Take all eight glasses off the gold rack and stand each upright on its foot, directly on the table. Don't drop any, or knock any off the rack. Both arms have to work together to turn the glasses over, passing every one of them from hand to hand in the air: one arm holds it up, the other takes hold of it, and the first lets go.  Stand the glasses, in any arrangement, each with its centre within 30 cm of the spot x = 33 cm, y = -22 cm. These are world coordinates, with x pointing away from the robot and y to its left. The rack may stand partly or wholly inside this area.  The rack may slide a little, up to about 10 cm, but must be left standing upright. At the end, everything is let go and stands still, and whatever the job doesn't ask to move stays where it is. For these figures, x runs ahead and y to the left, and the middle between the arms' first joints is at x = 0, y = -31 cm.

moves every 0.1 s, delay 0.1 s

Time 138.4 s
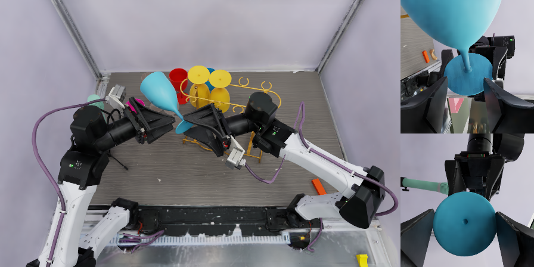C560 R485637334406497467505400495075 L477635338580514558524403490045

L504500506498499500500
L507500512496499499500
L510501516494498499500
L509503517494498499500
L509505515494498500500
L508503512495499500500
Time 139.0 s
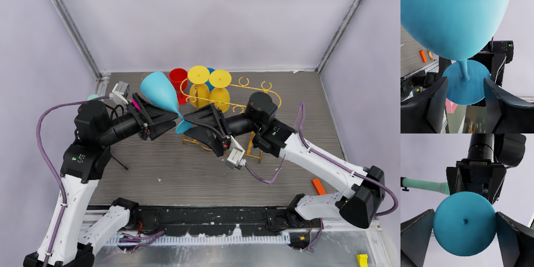C560 R485637334406497467505400495075 L479635342580516558523403496045

L509501509496500500500
L509502508496500500500
L508503507497500500500
L508503504497502500500
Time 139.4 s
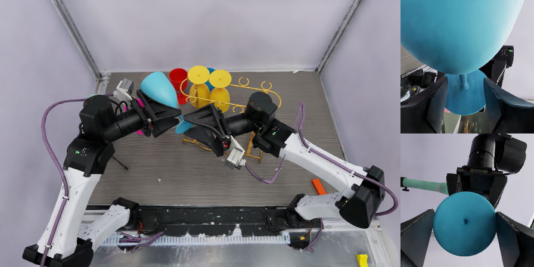C560 R485637334406497467505400495075 L481635344581518556522403499045

L508501502498504500500
L507501501498503500500
L506501500499503500500
L505501498
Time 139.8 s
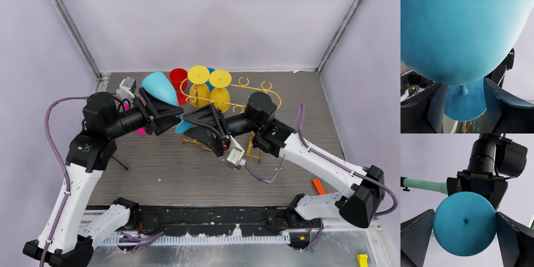C560 R485638334406497467504400495075 L482635345581519555522403500045

L504501498
L504501498
L504501498
L504501498
L503501499
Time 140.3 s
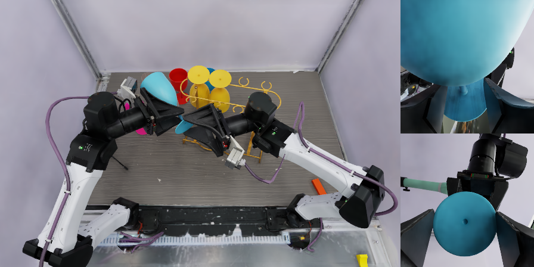C560 R485638334406497467504400495075 L483635344582518554522402500045

L501502500
L500501501
hold
hold
L500501501500500500460
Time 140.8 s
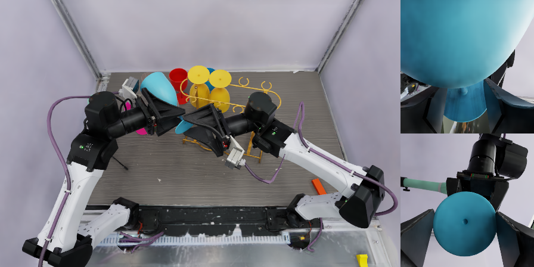C560 R485638334406497467504400495075 L483635344583519553522403500045

L500501501500500500460
L500501501500500500468
R500502500 L500499501500500500492
R500502500 L500499500500500500493
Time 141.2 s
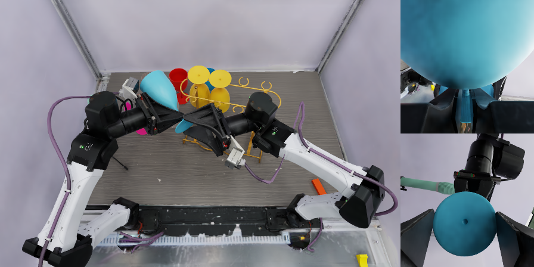C560 R485637334406497467506400493075 L483636344582519553523403500009

R500502500 L500499500500500500493
R500502500498500499514
R500502500498500499513
R500502500498500499512
hold
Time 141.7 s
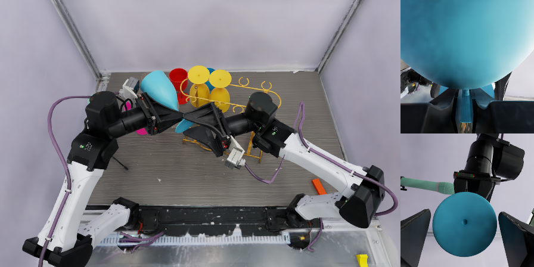C560 R485637334406497467506400494086 L483636345583520553523403501009

L499498499
L499498499
hold
R506502500500501500500 L498498501501499500493
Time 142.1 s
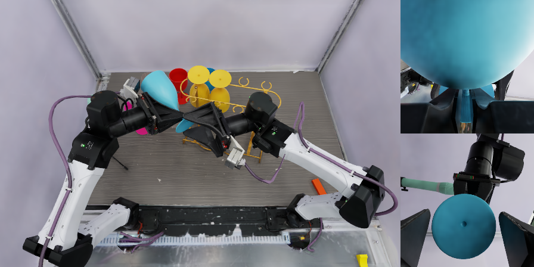C560 R485637334406497467505400495086 L483636345582520553523403501009

R512502499501502500500 L497498503
R522502497502504501500 L493504509504495503493
R530498494503505502500 L491509514507491507493
R529493500498507502500 L486519520511487513493
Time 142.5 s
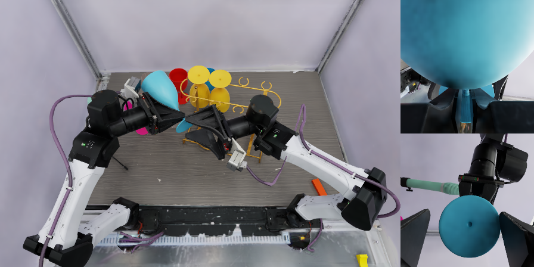C560 R489640333405497469504400496087 L483637346582521553524403501009

R524487507493508501500 L482528525514484518493
R516484515486509499500 L481540527515483521493
R511484521481510498500 L482551530514482522493
R508485520484510499500 L486546524510486519493
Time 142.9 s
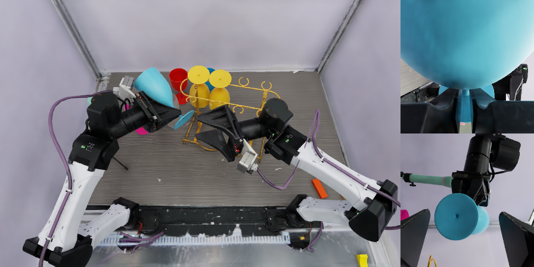C560 R494639334403496474502400506087 L479643352571524567538408493009

R508480522484510500500 L487544524510486518493
R508480525483510499500 L486542525512486518493
R507480525484510499500 L487542523512487517493
R506483528484510499500 L486545524511486517493
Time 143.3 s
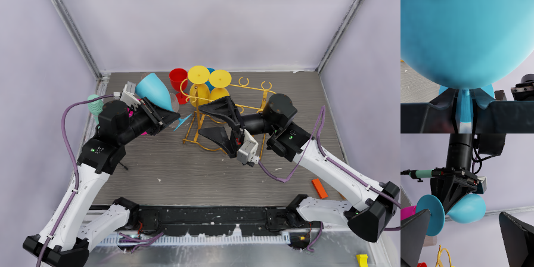C560 R495634339402494482502402521087 L477655357560528575552415491009

R506488529482510498500 L486544526512485516493
R506490530482510498500 L485544526512485516493
R508490532482511498500 L484545525512485516493
R508490531482511499500 L483543526513485516493
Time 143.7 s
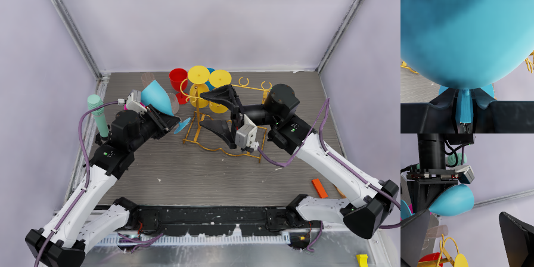C560 R496633346401495490501407538087 L475669362548530583563423491009

R509491531483511499500 L483541525513485516493
R509493532483510499500 L482542524513485517493
R510494532482510498500 L482543524512485517493
R510494531483510498500 L481543522512485517493
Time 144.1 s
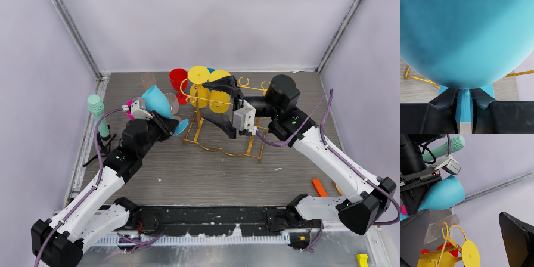C560 R497633354400497499502415553087 L472681368535527590574433491009

R510495531483510498500 L480543520511485518493
R511497531482510499500 L478542518512484518493
R510498530484510499500 L479536515511485517493
R511500532483510499500 L476537512511485518493
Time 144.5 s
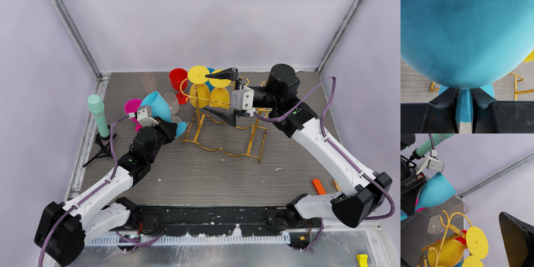C560 R499633362400501507504426568087 L468695373521525594584446495009

R511501533482511498500 L474536511511484520493
R511499528485509499500 L475529508509486517493
R512501530483510499500 L473531505508485519493
R513504531481511498500 L470530503508484520493
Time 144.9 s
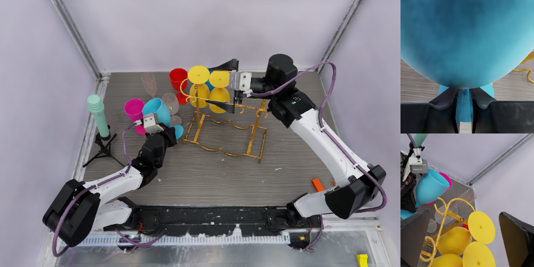C560 R501636370401506514508439579087 L464706377508522597592461501009

R511501525486509499500 L474524500507486517493
R512504527484510499500 L472528498505485520493
R512507527482511498500 L469524497506484521493
R513506531480512498500 L469528496504483522493
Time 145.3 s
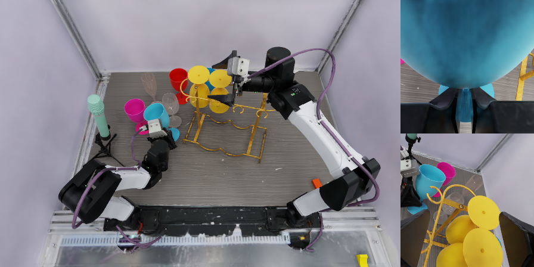C560 R503639377403512521514455588087 L460715379495517598597476509009

R513507531480512498500 L468531492501484522493
R512508524483510499500 L472518492502487517493
R511507519485509499500 L478510492502490512493
R510504516488509499500 L482510492500492509493
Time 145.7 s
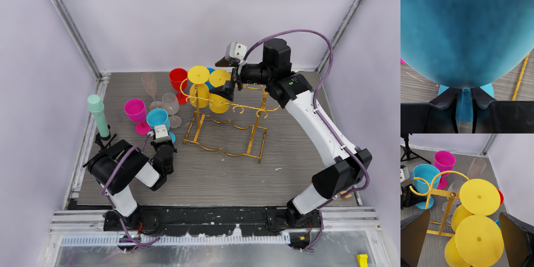C560 R505644385406520527521473594087 L455724379483515597598493519009

R509500516490508499500 L484514490498493508493
R509499515492507499500 L486516490497494508493
R509497512495506500500 L488513490497495507493
R509498512496505500500 L489510491498496506493
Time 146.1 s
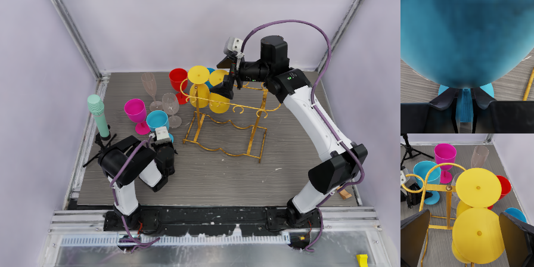C560 R506647387408525530526483595087 L453727379479515597598497522009

R509497511497505500500 L490508492499496505493
R509496513497505500500 L490510492498496504493
R509496514496505500500 L490512492498497505493
R508495512498505500500 L490508492498497504493
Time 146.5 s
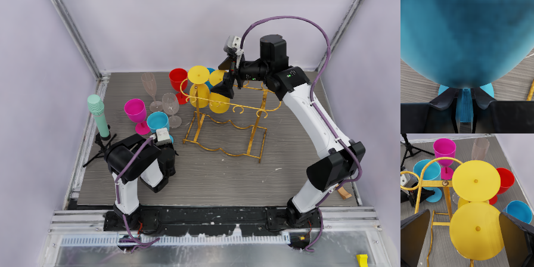C560 R507648389409528531529490595087 L453729379478515596597498522009

R507493510500504501500 L491506492499497504493
R507492507502503501500 L491504492498497504493
R506490507503502501500 L491504492498497504493
R506491507503502501500 L490505492497497505493
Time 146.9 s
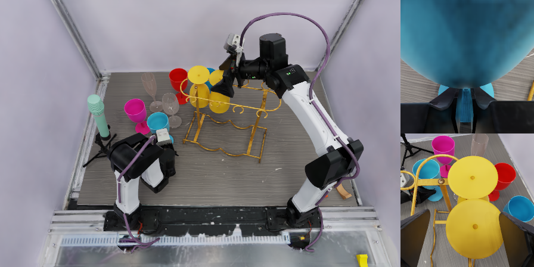C560 R507649390410529531530493595087 L453729379478514597597497522009

R506490507504502501500 L490505492497497504493
R505491506504501501500 L491505492497497504493
R503492504503501501500 L492505492498498504493
R500494502 L495504494498499503493
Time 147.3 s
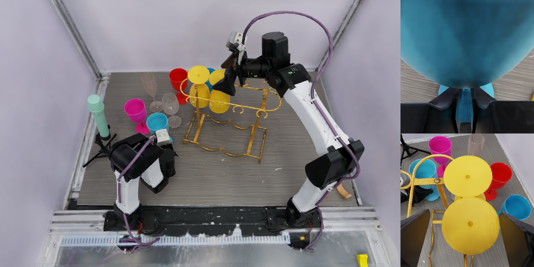C560 R509648391410528533532492594087 L452730377476514596597500524009

R499497501 L497503497
R499499501
hold
hold
hold
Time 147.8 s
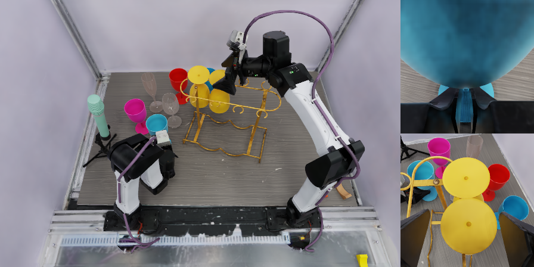C560 R509647391410528534532491594087 L451730377475515596597501525009

hold
hold
hold
hold
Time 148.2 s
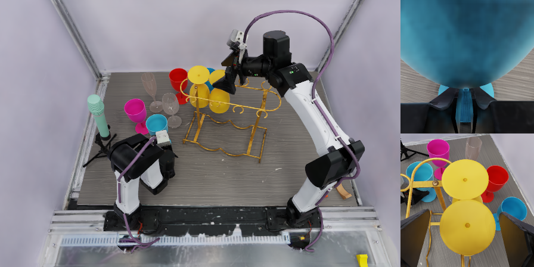C560 R509646391410527534532490594087 L451730377475515596597501525009

hold
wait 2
R500507502498500499500
R501512504497500498500
R501515505496500498500
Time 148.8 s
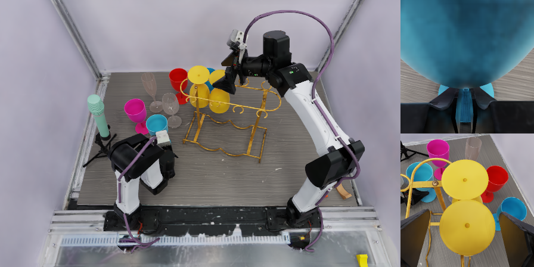C560 R509647392410527534532490594087 L451730376475515596597502525009

R501515505496500498500
R502515503496500498500
R502514502496500498500
R502515501496500498500
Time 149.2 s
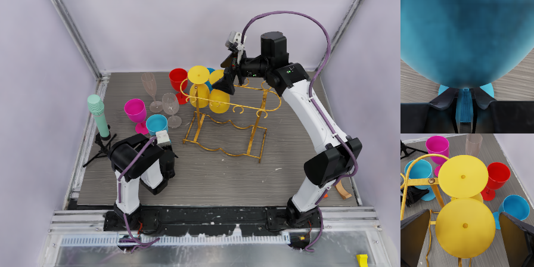C560 R509650393410529533532492594087 L451730376475515596597502525009

R502514501496500498500
R502511501497500499500
R502506502
R502504502
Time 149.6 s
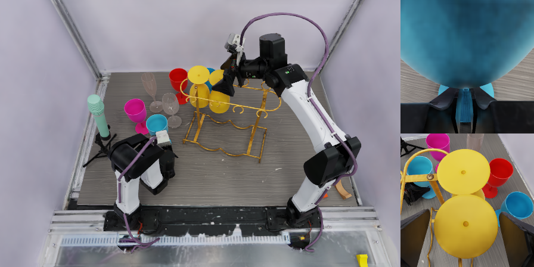C560 R509652393410530533532494594087 L451730377476515596597501524009

R502502501
R502502501
R501501501
hold
hold
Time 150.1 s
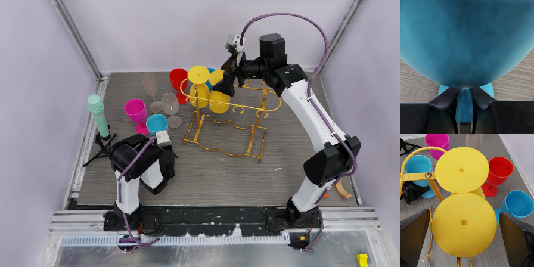C560 R509653394411531533533495594087 L451730377476515596597501524009

hold
R500498498
R501497498
R500497498
R500497498
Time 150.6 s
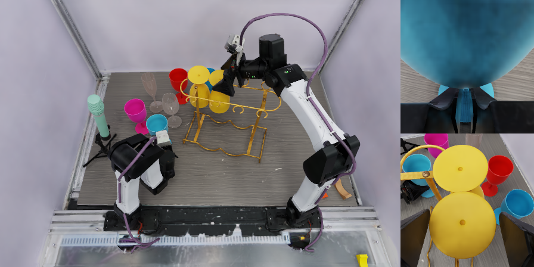C560 R509653394411531533533495594087 L451730377476515596597501524009

R500498498
R500500498
hold
hold
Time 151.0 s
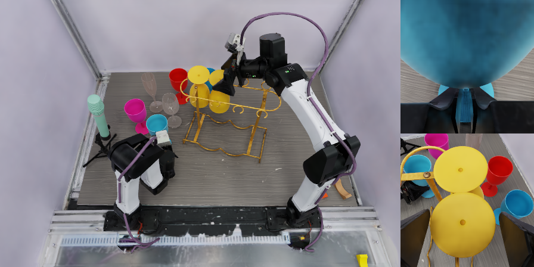C560 R509653394411531533533495594087 L451730377476515596597501524009

hold
R500500499501500500460
R500501499500500500460
R500500499500500500460
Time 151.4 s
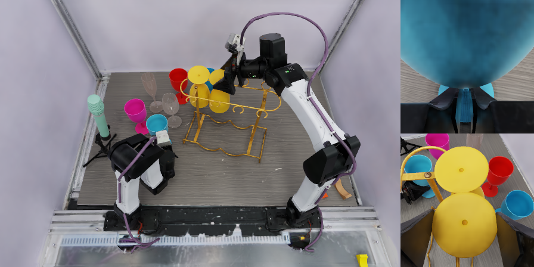C560 R509653393411531532532495594075 L451730377476515596597501524009

R500500499500500500460
R500500499500500500460
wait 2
R501487501504501501490
R501473502507501502490
R502472506508501503490
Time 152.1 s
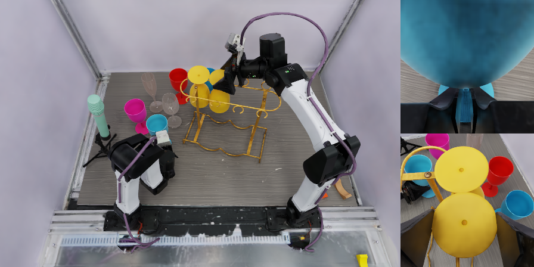C560 R509653393411531532532495594075 L451730377476515596597501524009

R503472510508502503490
R504481514506502502490
R503487515505503501490
R502490515504502501490
